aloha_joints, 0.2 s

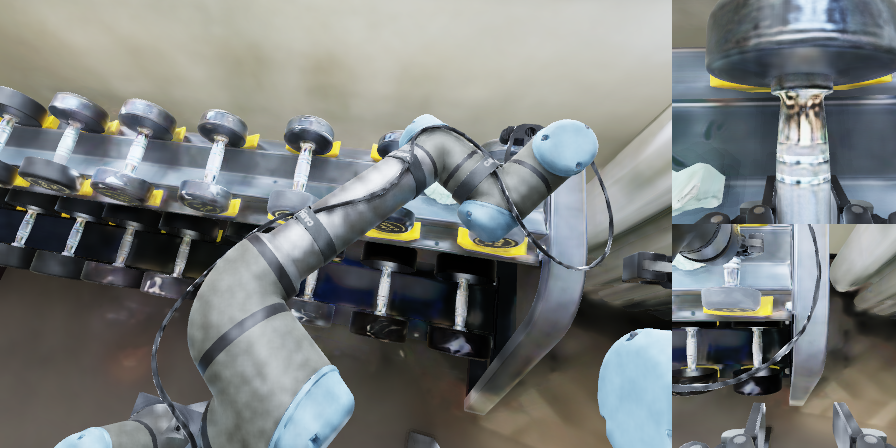R joints -88 -75 -106 -78 91 0, 436 -420 327, 21 0 -98, 4 -100 0, 48. L joints -127 -150 -43 -67 99 -38, 665 -302 54, 26 1 -97, 3 -100 -1, 33. Camera 269 -122 786, 33 20 -92, 23 -96 -13
[-2.210, -2.610, -0.759, -1.167, 1.734, -0.664, 0.38, -1.531, -1.312, -1.848, -1.370, 1.582, -0.005, 0.54]

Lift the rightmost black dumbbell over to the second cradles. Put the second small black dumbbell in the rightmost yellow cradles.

[-2.210, -2.611, -0.760, -1.166, 1.734, -0.664, 0.55, -1.531, -1.312, -1.848, -1.370, 1.582, -0.005, 0.54]
